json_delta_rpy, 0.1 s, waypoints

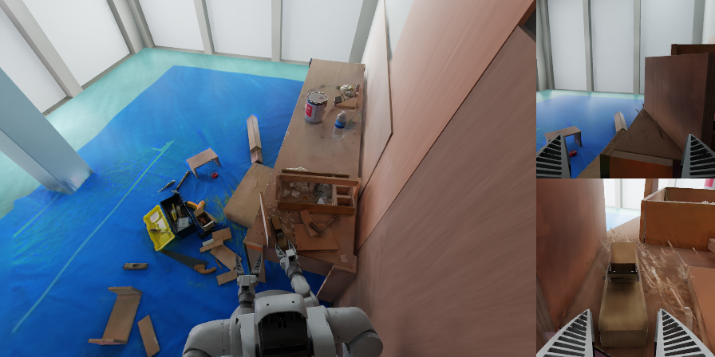R 475 -85 15, 89 14 -43, 16 -99 0, 66. L 410 110 70, 99 -8 -9, -8 -100 -1, 119. Camera -86 28 1313, 63 -4 -77, -9 -100 -2

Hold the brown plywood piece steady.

{"right": {"position": {"x": -1.8, "y": 3.0, "z": -1.1}, "rotation": {"roll": 0.3, "pitch": -0.1, "yaw": -0.2}, "grip": 0.57}, "left": {"position": {"x": 0.1, "y": 0.4, "z": 0.4}, "rotation": {"roll": 0.1, "pitch": -0.1, "yaw": 0.0}, "grip": 1.00}}
